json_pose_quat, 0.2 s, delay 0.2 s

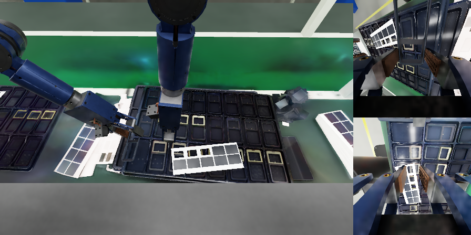R 232 22 169, 2 6 -100, 100 -9 1, 25. L 256 135 124, 0 -52 -85, 14 85 -52, 48. Base. Head 0 57. Camera 22 2 570, 55 1 -84, 0 -100 -1
{"right": {"position": [0.232, 0.022, 0.169], "rotation": [0.017, -0.737, -0.675, -0.028], "gripper": 0.025}, "left": {"position": [0.256, 0.135, 0.124], "rotation": [0.019, 0.069, 0.960, -0.270], "gripper": 0.048}, "base": [0.000, 0.000, 0.000], "head": [0.000, 1.000]}

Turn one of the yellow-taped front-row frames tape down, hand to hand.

{"right": {"position": [0.232, 0.014, 0.154], "rotation": [0.000, -0.735, -0.678, 0.001], "gripper": 0.026}, "left": {"position": [0.256, 0.137, 0.105], "rotation": [0.043, 0.061, 0.982, -0.175], "gripper": 0.043}, "base": [0.000, 0.000, 0.002], "head": [0.000, 0.998]}
